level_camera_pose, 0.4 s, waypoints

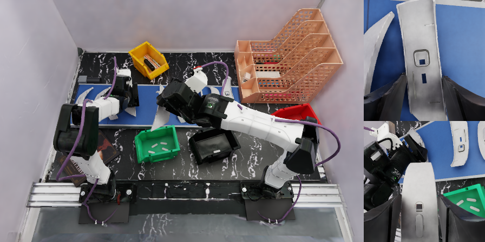R -46 669 454, -33 53 78, 78 62 -9, 45. L -233 895 603, -7 71 70, 100 1 9, 48. Camera 946, 1 87 49, 100 -1 0
R489667364467553578578562491045 L442724401493571570600501509048

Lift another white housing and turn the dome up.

R477672372466549580579561496000 L440708403497565576599491511005
